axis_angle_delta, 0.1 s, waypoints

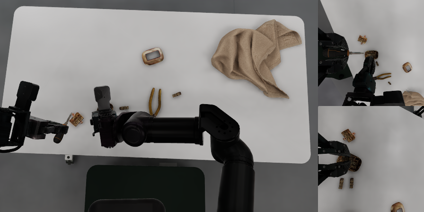R 399 149 59, 38 24 -89, 20 -96 -17, 11. L 324 252 189, 13 -37 -92, -28 -90 33, 18. Camera 180 -61 1291, 20 0 -98, 2 -100 0

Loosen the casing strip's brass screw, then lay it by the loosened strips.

right position: 0.4 0.0 1.6; rotation: 0.37 -0.64 0.67 9.7; gripper: 0.0
left position: 0.0 0.0 0.0; rotation: 0.90 -0.43 0.05 0.7; gripper: 0.0
